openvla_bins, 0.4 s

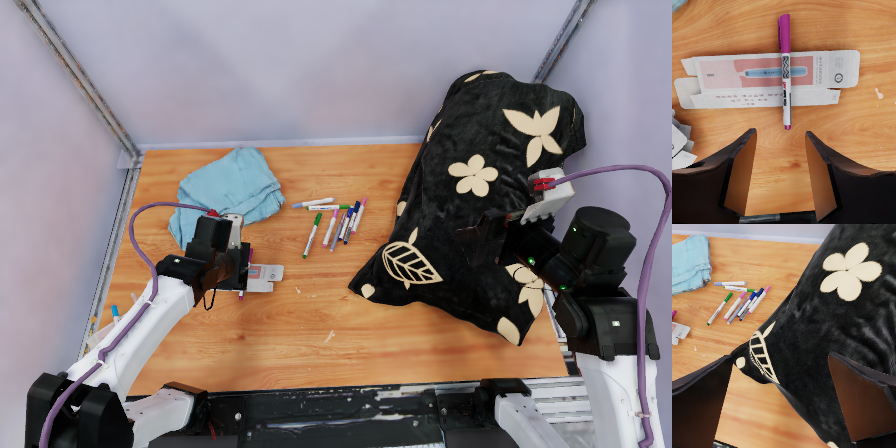R 260 6 652, -34 -56 76, 94 -20 27, 88. L -235 122 849, 2 1 100, 100 8 -2, 49. Camera 902, 1 -49 -87

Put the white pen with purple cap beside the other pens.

128 128 128 128 128 128 255 128 128 128 129 128 128 144
